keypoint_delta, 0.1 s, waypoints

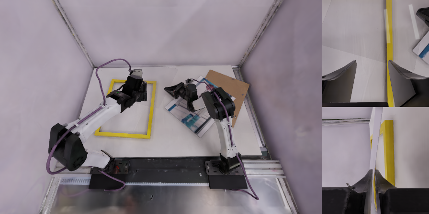R 21 790 611, -69 16 71, 16 99 -7, 5. L -138 669 480, 6 64 77, 100 0 -7, 56. Camera 856, -2 86 51, 100 3 0

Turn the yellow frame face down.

R499498500502506499500496500 L499499501501502498501502498
